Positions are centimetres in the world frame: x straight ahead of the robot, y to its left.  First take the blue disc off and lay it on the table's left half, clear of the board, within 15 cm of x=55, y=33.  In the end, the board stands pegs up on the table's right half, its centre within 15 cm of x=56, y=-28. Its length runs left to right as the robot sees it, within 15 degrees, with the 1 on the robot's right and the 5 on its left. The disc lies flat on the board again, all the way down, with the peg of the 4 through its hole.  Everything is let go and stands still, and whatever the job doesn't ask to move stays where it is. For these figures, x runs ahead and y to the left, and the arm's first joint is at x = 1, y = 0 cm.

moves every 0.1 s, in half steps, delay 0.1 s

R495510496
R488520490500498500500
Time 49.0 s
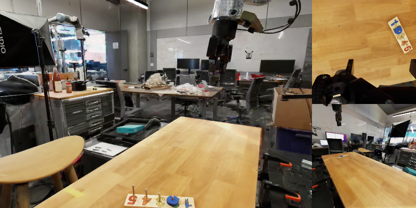C512 R550511410489599497437490423088e671432377

R473550478501490498500
R458576465501484498500
R438610449501476496500
R425636441502468494500
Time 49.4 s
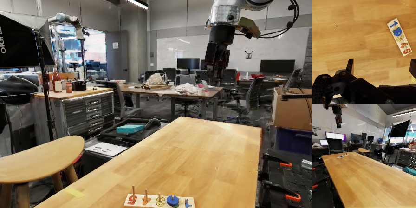C512 R547517406489599497440491420088e667431378

R414652436502464494500
R411658435502462492500
R408660436502462492500
R404658435502460492500
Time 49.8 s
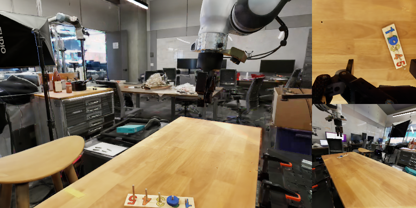C512 R536539396493600497454494411088e651430384

R400656436502460492500
R396656435502462494500
R396658435502464494500
R398662435502466494500
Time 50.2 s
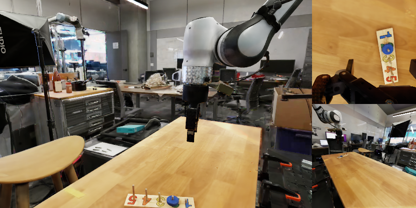C512 R525562387497600499473498404088e628434392

R410650443502472494500
R422636455501476496500
R439602474501486498500
R453572489502492501500
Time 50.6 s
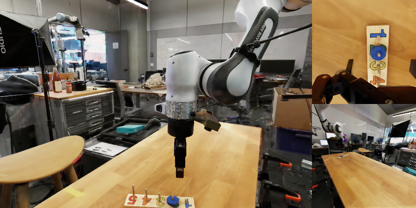C512 R516583378501600499489499401088e607444397

R467538499
R477514502
R482500503
R487496502
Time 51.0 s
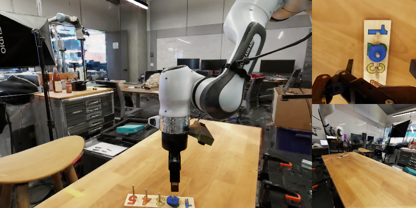C512 R512591377501600499492499400088e600450398

R489496503
R491498504
R493498504
R495498503
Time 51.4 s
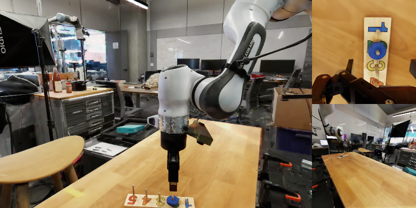C512 R511591377500600500492500400088e599450398

hold
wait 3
R502508499
R503518497
R504542495
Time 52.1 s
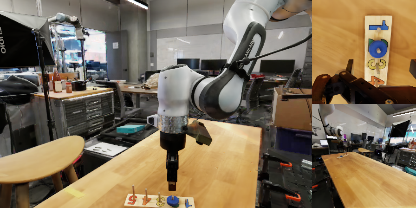C512 R511591378500600500491500400088e599451397

R506564493
R506574493
R504576495
R499562498
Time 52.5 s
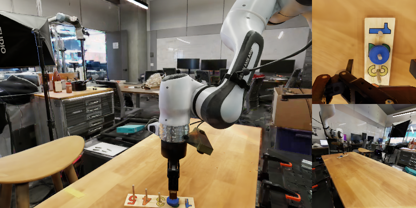C512 R512598377500600501491501400088e596454397

R494546498
R492526498
R494512498
R494504498
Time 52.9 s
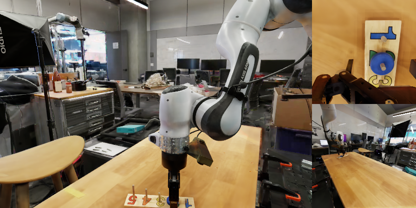C512 R512605377500600500491500400088e592458397

hold
hold
hold
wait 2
R500502500500500500460
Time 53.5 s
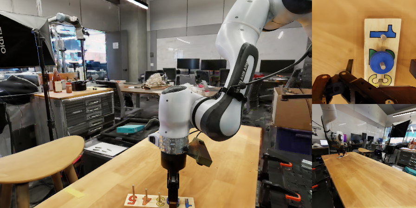C512 R511605377500600500491500400088e592458397

R500500500500500500460
R500500500500500500460
R500500500500500500460
R500500500500500500460
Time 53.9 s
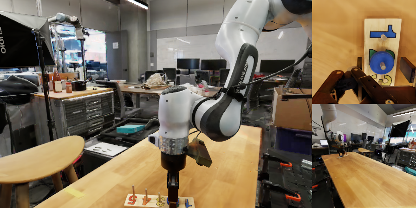C512 R511605377500600500491500400053e592458397

R500500500500500500460
R500500500500500500460
R500500500500500500462
R506490500500500500462
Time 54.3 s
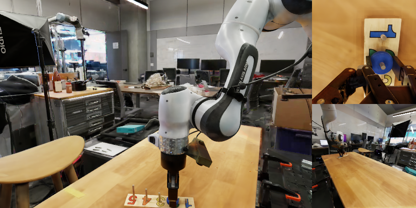C512 R511605377500600500491500400038e592458397

R510480501500500500462
R510456501
R510432501
R505418518
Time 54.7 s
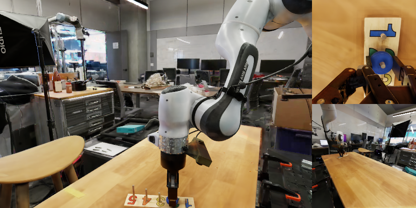C512 R510603377499600500491500400038e593457398

R507414535
R495430576
R483448610498498493490
R471476631496496493490
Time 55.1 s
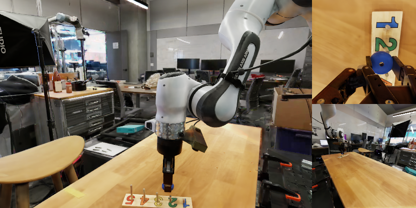C512 R507595383498600502490502401038e596454399

R460498638493496494490
R464534612493496494490
R467568584493496494490
R480584542493496494490
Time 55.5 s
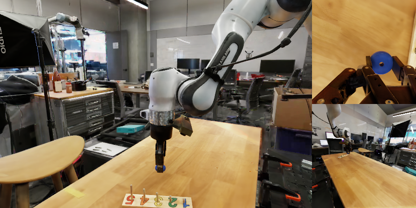C512 R502594404498600503489503401038e596456406

R485586515493496496490
R487566501494494498490
R490546499496494499490
R492522500498494499490
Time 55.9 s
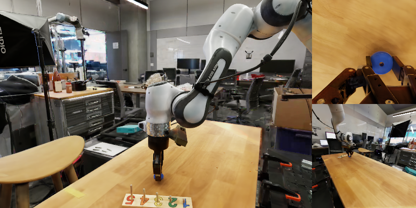C512 R500606408501600501489501401038e590464409

R492506500498494501490
R494498500499494502490
R496496501
hold
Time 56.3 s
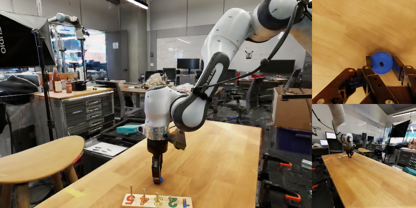C512 R500608408500600500489500401038e588466410

hold
hold
hold
hold
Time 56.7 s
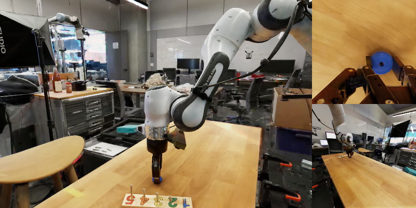C512 R499608408500600501491501400038e588466409

hold
hold
R502498501498500499540
R502498501498502499540
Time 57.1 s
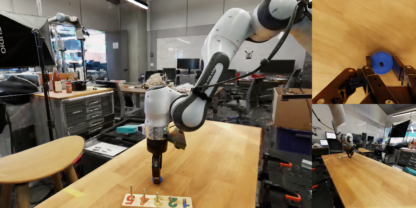C512 R499608408500600501492501400038e588466409

R502488499498502499540
R502478499498502499540
R503450497498502499531
R504424495499500498521
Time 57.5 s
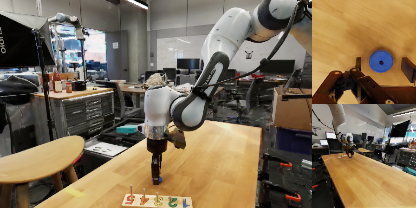C512 R499607408499600500492500400071e589465409

R509398477499500498512
R515382461
R524396430
R533420407
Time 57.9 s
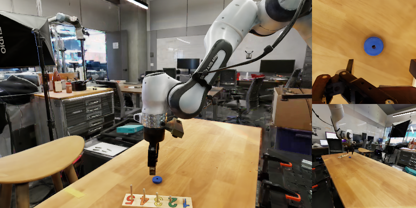C512 R496594405498600500492500400088e592460407

R538454384500502494500
R536480367500504494500
R533500378502506494500
R530510396502506494500
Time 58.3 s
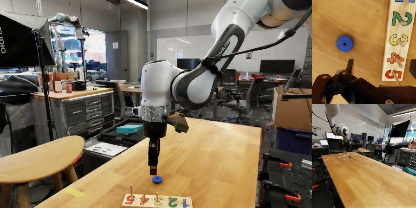C512 R497587388498600499494499400088e595455401

R525518441502506494500
R520522474501506496500
R515520498503506497500
R511516505502506499500
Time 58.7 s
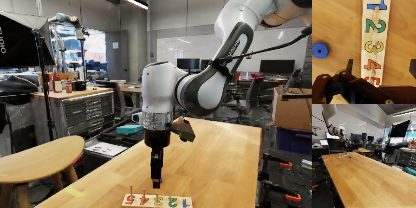C512 R500589377500600499494499400088e595455397

R507512504502506499500
R506508502
R506506502
R506506502
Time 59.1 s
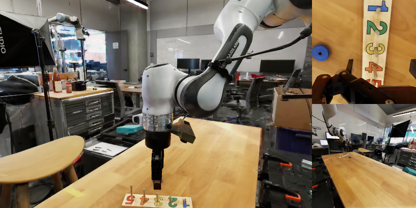C512 R500590378500600499493499400088e594455397

R506506502
R504504501
hold
hold
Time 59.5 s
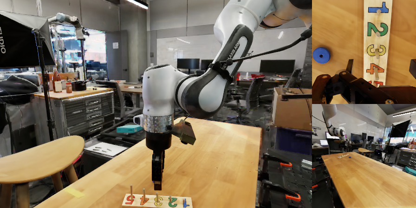C512 R501590378501600500491500400088e594456397

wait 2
R496510499
R494520498
R490550499
R487576501
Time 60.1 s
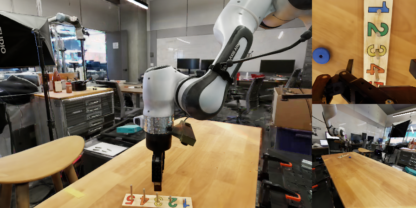C512 R500591378500600500491500400088e593457397

R487590502
R485594502
R483574501
R481554501
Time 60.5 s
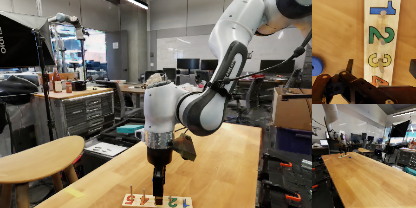C512 R501605378501600499492500400088e589463398

R480528503
R480510503
R482502505
R484498506
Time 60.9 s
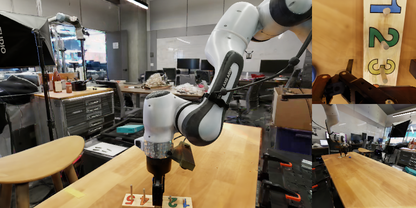C512 R501609377501600499492499400088e586466398

R488500505
R490502505
R493502504
R495502503
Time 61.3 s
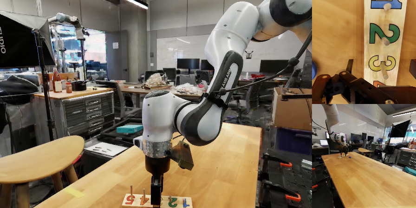C512 R499608378500600500492500400088e586466398

hold
hold
hold
hold
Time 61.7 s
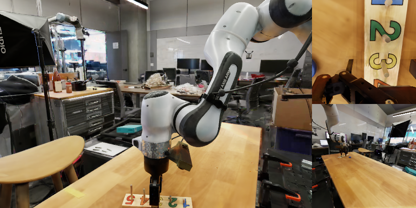C512 R498609378500600500492500400088e585467397

hold
hold
hold
hold
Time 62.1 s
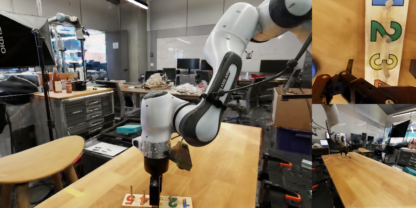C512 R499609378500600500491500400088e585467397

R501498498500500500460
R501498498500500500460
R501498498500500500460
R500498500500500500460
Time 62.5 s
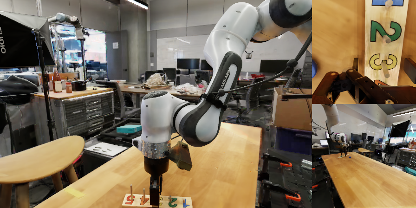C512 R499609378500600500492500400068e585467397

R500498500500500500460
R502498501500500500460
R502500501500500500460
R502498501500500500460
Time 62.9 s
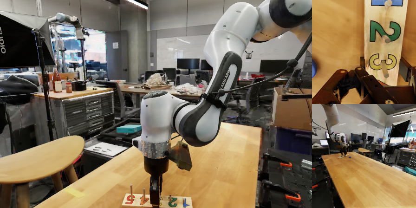C512 R499609378500600500492500400055e586467397

R502488501
R502476501
R510452515500494500490
R518430532500490500490
R541428574498480499490
R567434613498472499490
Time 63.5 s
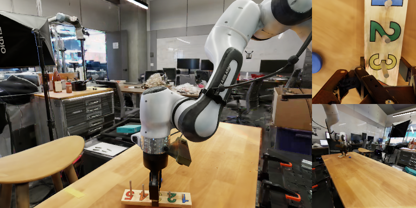C512 R498603381500600502494502400055e588463399

R591456647496466499490
R604472661496462499490
R606482660496458501490
R602488652495456503490
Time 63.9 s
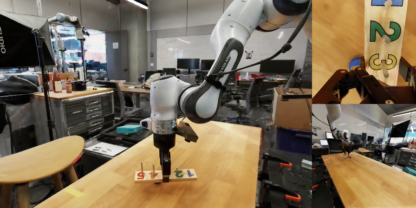C512 R508599402502600502507502400055e595457407

R599488647494456505490
R595486646496456505490
R591486647496456507490
R589486648498456508490
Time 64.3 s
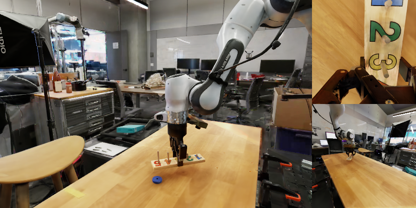C512 R522599427503600501526500403055e603453417

R586486650498454508490
R586486650498454506490
R584486651498454506490
R580488650500456506490
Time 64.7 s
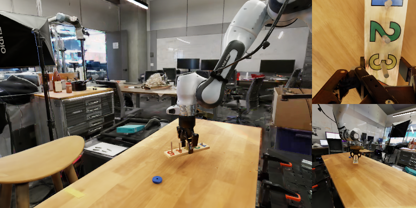C512 R535599452503600500544498410055e612451426

R580488650500456506490
R575490651500454506490
R570490653500454506490
R567492659498454506490
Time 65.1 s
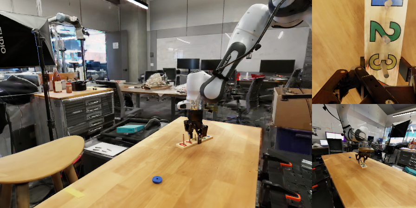C512 R549598476503600501561499420055e620451434

R567498659496456505490
R564506662496456505490
R558522654496458505490
R552534646496460505490
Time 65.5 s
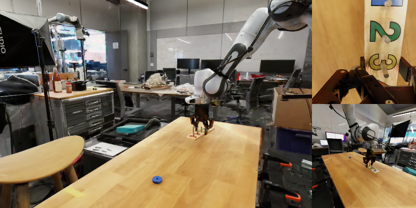C512 R564596503502600501576499435055e628454443

R532552607496468505490
R514564575496474505490
R497562541499482504490
R488554521499486504490
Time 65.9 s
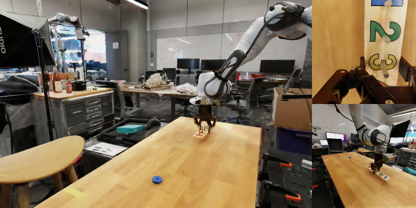C512 R571603516502600500583498444055e631461451

R483534514501490504490
R485516515503492505490
R485506515503492505490
R488502513503492505490
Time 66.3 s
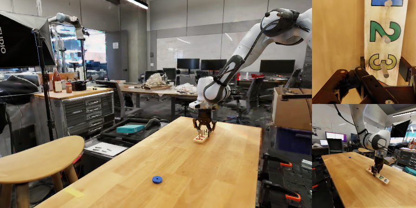C512 R570607516502600499584497446055e630465453

R488502511503492505490
R491502510503494505490
R491504510503496505490
R494504507
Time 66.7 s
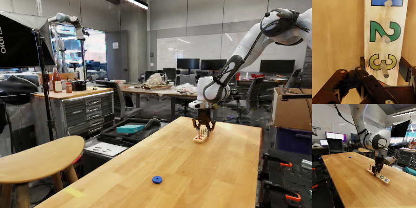C512 R569607517501600500585499448055e630465454

R496504505
hold
hold
hold
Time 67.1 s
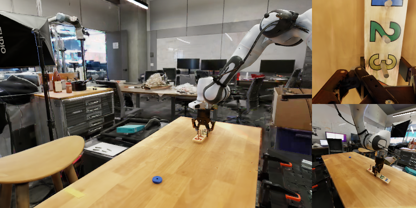C512 R568608517500600500586500448055e630465454

hold
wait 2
R501498498500500500533
R501498498500500500533
R501488498500500500533
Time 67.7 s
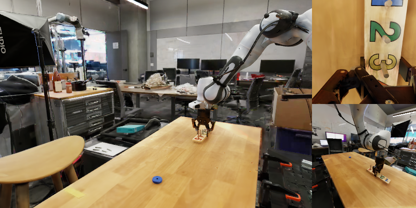C512 R568608518500600500586500448059e630465454

R502476499500500500525
R499446496498500499515
R499416489498500499505
R488398463
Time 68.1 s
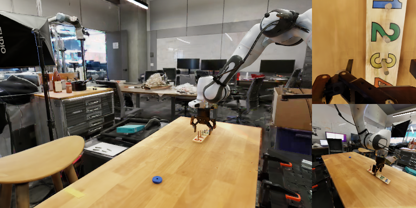C512 R568605519500600501586501448088e630464453

R479390436
R461410391
R447430358495500496500
R437458334495502494500
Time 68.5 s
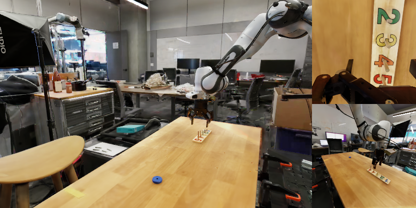C512 R559591511498600501587503450088e630456446

R430476324495504494500
R428486323497506495500
R426488329499508496500
R427488335501508498500
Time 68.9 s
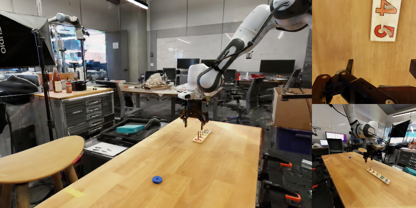C512 R546590487499600499587500451088e625452438

R426488339501508498500
R426488344501508498500
R426490345502506499500
R425490347502506499500
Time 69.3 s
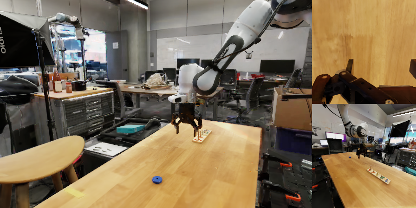C512 R532589463500600499587500451088e618450431

R423490347502506499500
R422492351502506499500
R419492354502506499500
R414496357503506497500
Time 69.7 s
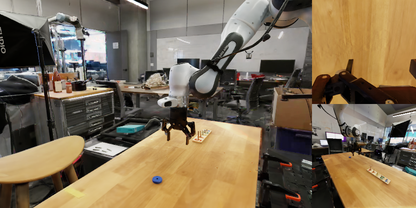C512 R519588439499600499587500450088e611451425

R412500358503506497500
R414518365504506495500
R419536375502506494500
R434564404502506494500
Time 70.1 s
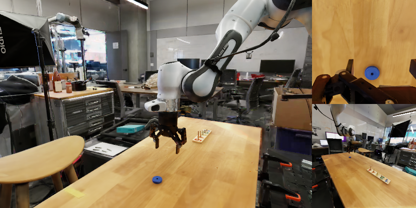C512 R507588420498600499587501450088e604453419

R446588428502506494500
R465600463502506494500
R476602483503506497500
R482582497502506499500
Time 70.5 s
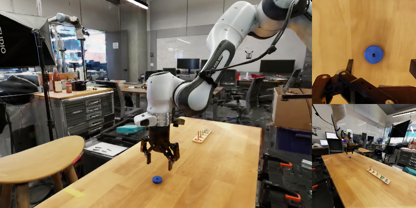C512 R500600407500600499587499450088e594462417

R487562501
R489534501
R489514501
R492504500
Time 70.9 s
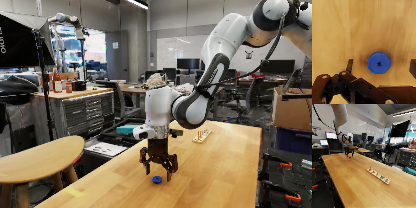C512 R500608408500600498586499450088e590468418

R494500498
R497502497
hold
hold
